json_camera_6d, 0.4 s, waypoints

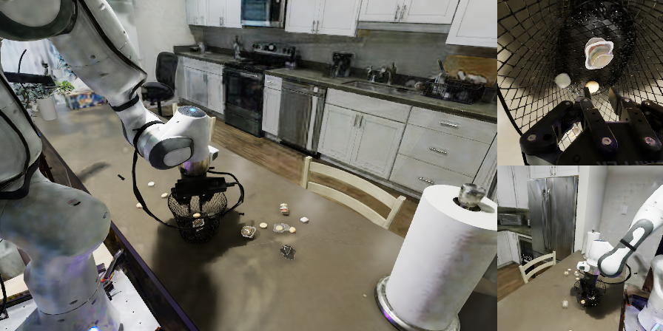R -173 136 882, -10 79 61, -95 11 -29, 31. Camera 590, 4 -88 -47
{"arm": {"position": [-0.173, 0.136, 0.882], "rotation": [0.293, 0.608, -0.738, -0.951, 0.109, -0.289], "gripper": 0.031}}

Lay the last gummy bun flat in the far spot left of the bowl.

{"arm": {"position": [-0.171, 0.159, 0.902], "rotation": [0.301, 0.603, -0.739, -0.949, 0.118, -0.291], "gripper": 0.032}}
